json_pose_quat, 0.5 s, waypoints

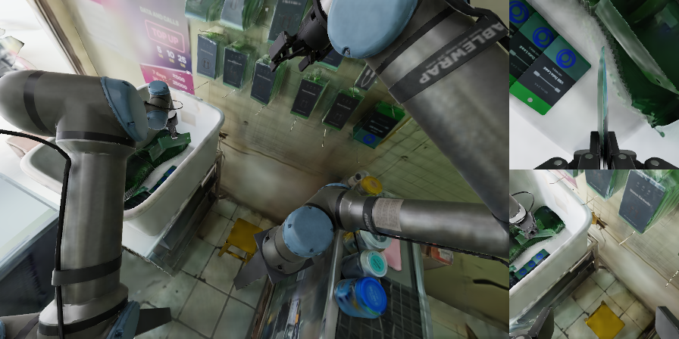R 370 -353 435, 48 3 -88, 2 -100 -2, 88. L 732 -44 -118, 11 -4 -99, 99 6 10, 9. Camera -59 -40 663, 49 -36 -80, -37 -91 19
{"right": {"position": [0.370, -0.353, 0.435], "rotation": [0.011, -0.969, -0.010, -0.247], "gripper": 0.088}, "left": {"position": [0.732, -0.044, -0.118], "rotation": [0.053, 0.686, 0.726, 0.021], "gripper": 0.009}}

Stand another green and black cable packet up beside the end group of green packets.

{"left": {"position": [0.748, -0.016, -0.102], "rotation": [0.042, 0.626, 0.778, 0.017], "gripper": 0.000}}
